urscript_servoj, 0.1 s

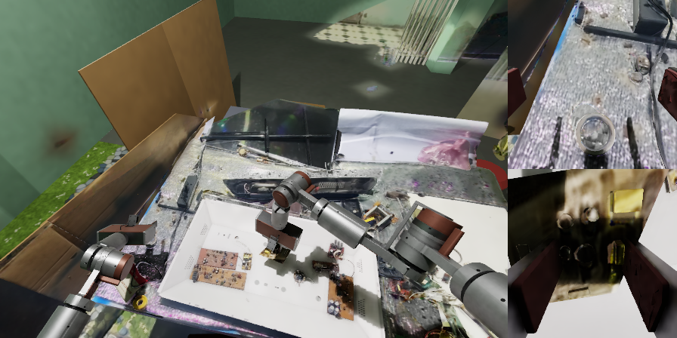R joints 149 -94 -154 -47 49 87 -104, 477 -89 83, 1 0 -100, 52 85 0, 38. L joints -82 -90 104 -100 16 46 -18, 557 412 114, 74 0 -68, -1 -100 -1, 84. Torso joints 140. Base. Camera 62 -2 922, 70 -1 -72, -1 -100 0
servoj([2.6075, -1.6429, -2.6813, -0.8144, 0.8534, 1.5203, -1.8188]) # right
rq_move(139) # right
servoj([-1.4250, -1.5745, 1.8069, -1.7478, 0.2787, 0.8072, -0.3121]) # left
rq_move(0) # left
set_torso([0.140])
set_base([0.000, 0.000, 0.0000])

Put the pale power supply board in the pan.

servoj([2.5998, -1.6498, -2.6794, -0.7909, 0.8449, 1.5034, -1.8291]) # right
rq_move(255) # right
set_base([0.000, 0.000, -0.0002])
